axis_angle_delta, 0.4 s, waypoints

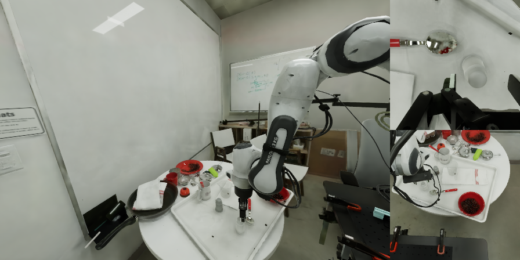R 514 36 108, -1 0 -100, -19 98 0, 64. Camera 403 562 654, 53 -81 -24, -84 -53 -7

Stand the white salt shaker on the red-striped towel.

position: 0.7 0.1 -5.8; rotation: 0.15 -0.97 -0.19 0.6; gripper: 6.4
